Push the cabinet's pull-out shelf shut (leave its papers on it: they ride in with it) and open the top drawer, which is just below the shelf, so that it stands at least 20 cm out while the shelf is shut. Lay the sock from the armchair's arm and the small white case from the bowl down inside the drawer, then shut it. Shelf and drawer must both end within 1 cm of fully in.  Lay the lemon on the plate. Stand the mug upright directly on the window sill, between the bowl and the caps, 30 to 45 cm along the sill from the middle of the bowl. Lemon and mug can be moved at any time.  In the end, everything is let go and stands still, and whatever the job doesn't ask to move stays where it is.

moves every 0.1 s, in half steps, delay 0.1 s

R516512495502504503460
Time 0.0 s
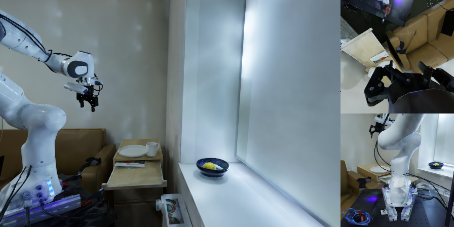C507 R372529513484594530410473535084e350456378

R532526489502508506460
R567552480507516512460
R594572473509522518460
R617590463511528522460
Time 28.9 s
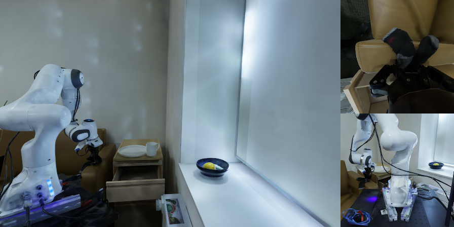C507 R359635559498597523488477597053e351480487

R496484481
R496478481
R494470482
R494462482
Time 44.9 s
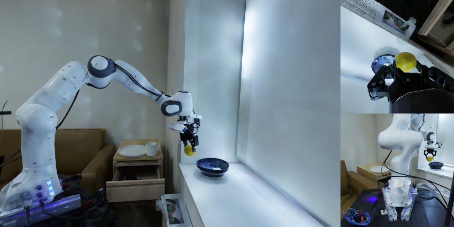C507 R525586491513599509447500585065e410472461

R303462529502506493490
R308460540504506495490e385394429
R321464561505506494490e399414431
R334466575508506494490
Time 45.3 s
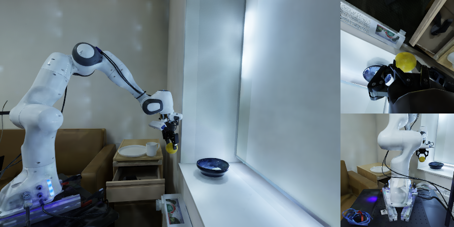C507 R497584498513599506447502585065e395460458

R352470600510506493490
R370474616510506493490
R389478632508508494490
R405482640508508494490
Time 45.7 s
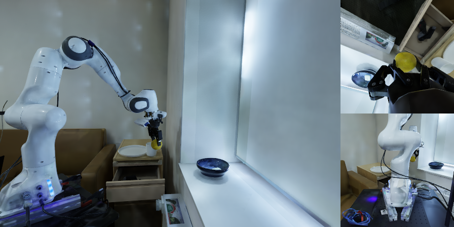C507 R475583514512599507447500585065e386454455

R417486646507508492490
R426486652507508492490
R434490656505508494490
R436494659502506493490
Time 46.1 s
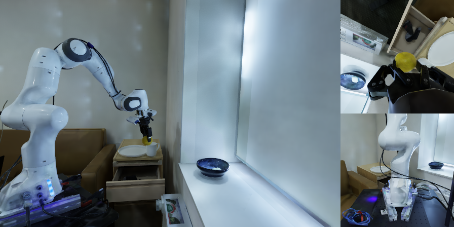C507 R459583535512599510448498585065e380456460

R436496662502506493490
R435498665504508495490
R434498666502508496490
R432498667502508496490
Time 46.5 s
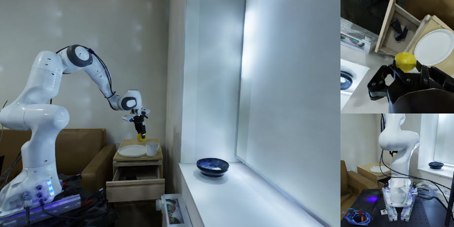C507 R446584557512599510448498586065e376461469

R432498670502508496490
R431498673505508496490
R430506671505508496490
R430514671505508496490
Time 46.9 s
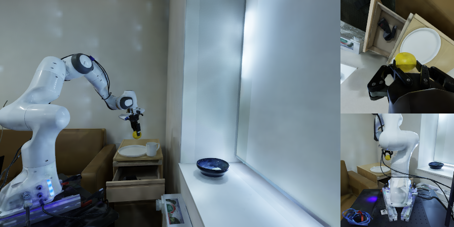C507 R433585579512599510449498586065e372470479

R440536651503508498490
R452554633504508499490e499606573
R471578601506506498490e506602562
R486594578506506498490
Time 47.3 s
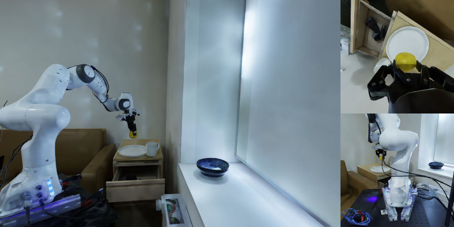C507 R423592596512599509449498586065e371482489

R500602554506506498490
R508604544508506497490
R510590540510506497490
R509578538512506499490
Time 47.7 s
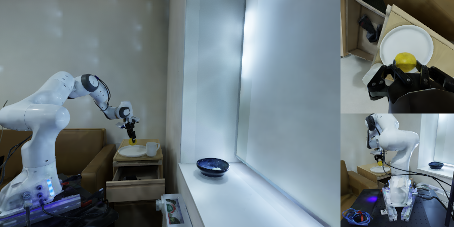C507 R423610597513599507449501586065e372493495

R506552538512506499490
R503530538512506499490
R503514538512506499490
R502508536512506499490
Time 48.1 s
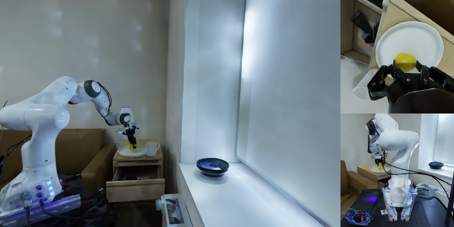C507 R423619598513599507450501586065e373499497

R501508534512506499490
R502510533512506499490
R501504532512506499490
R501504532512506499490
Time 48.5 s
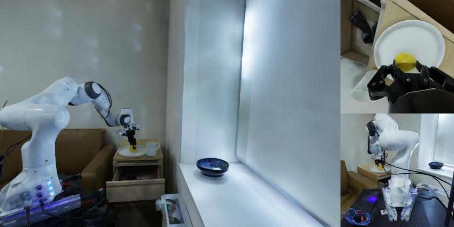C507 R423620598513599507450500586065e373501497

R500504530512506499490
R500504530512506499490
R500504530510506497490
R500504530510506497490
R501504524509504498490
R500506517506502501490
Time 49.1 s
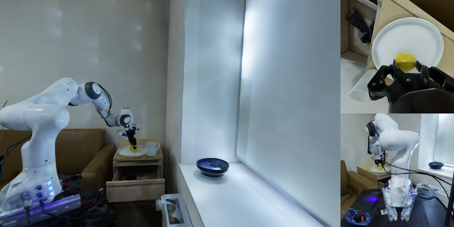C507 R423620600513599509451499587065e373502498

R500504513
R499504508
R499504506
R498504504
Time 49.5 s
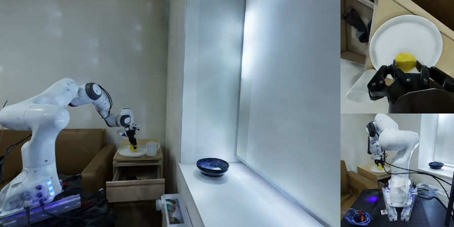C507 R424620602513599511452497587065e373503498

R497502502
R497502502
R497502502
R497500502502500499519
R498496501500500500519
